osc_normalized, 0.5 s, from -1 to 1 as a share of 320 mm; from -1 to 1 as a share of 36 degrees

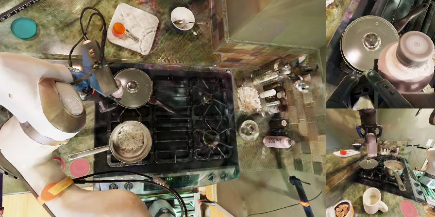R 585 245 324, 16 -52 -84, -91 -41 8, 65. Camera 444 216 929, 13 -23 -96, -1 -97 23

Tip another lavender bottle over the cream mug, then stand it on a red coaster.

[-0.123, 0.172, 0.009, 0.037, 0.038, 0.105, 0.44]
